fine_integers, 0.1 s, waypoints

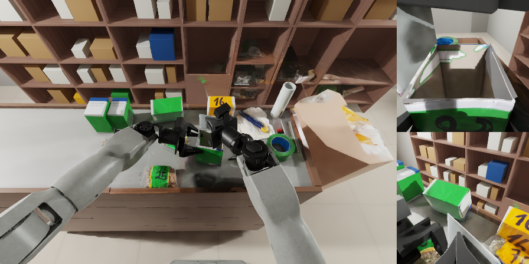R 564 29 192, 78 57 -26, 60 -80 1, 0. L 534 49 95, -14 -98 -14, -99 14 3, 72. Base. Camera 158 60 719, 56 0 -83, 0 -100 0
56409,2937,19225,-21198,-7077,-16272,0,53421,4917,9507,12124,-13585,10256,7200,0,0,0

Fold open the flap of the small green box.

57625,2724,18413,-21082,-7006,-16178,0,53124,4842,9330,12145,-13645,10112,6832,-99,0,5
